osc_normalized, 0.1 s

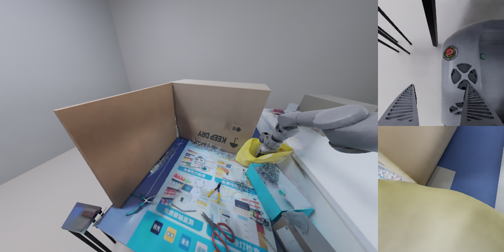R 627 -503 64, 26 1 -97, -1 -100 -1, 19. L 31 278 -290, 26 0 -97, 1 -100 1, 119. Base. Camera 46 23 667, 87 0 -49, 0 -100 1

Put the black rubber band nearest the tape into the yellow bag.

[-0.005, -0.003, -0.005, 0.000, 0.000, 0.000, 0.48, 0.000, 0.000, 0.000, 0.000, 0.000, 0.000, -0.98, 0.000, 0.000, 0.000]
